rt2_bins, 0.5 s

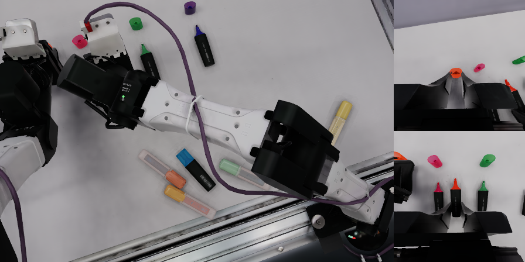R 433 90 38, 69 6 -72, 2 -100 -6, 26. L 531 217 45, 92 -14 -37, -16 -99 -2, 25. Camera 174 -1 734, 13 -5 -99, -32 -95 0

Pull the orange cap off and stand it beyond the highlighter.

0 128 128 128 128 127 128 228 128 128 128 129 129 128 230
